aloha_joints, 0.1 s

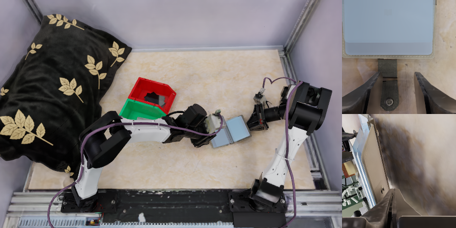R joints -25 134 82 -74 -54 -42, 295 -304 22, 3 89 -46, -2 -46 -89, 0. L joints -58 118 72 1 12 12, 245 -139 35, 19 -70 -69, -97 -26 -1, 32. Camera -161 -34 953, 49 4 -87, 0 -100 -4
[-1.017, 2.062, 1.261, 0.018, 0.203, 0.216, 0.38, -0.429, 2.333, 1.429, -1.285, -0.948, -0.728, 0.00]

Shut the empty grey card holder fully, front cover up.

[-1.023, 2.106, 1.261, 0.183, 0.205, 0.161, 0.24, -0.429, 2.333, 1.429, -1.287, -0.948, -0.728, 0.00]
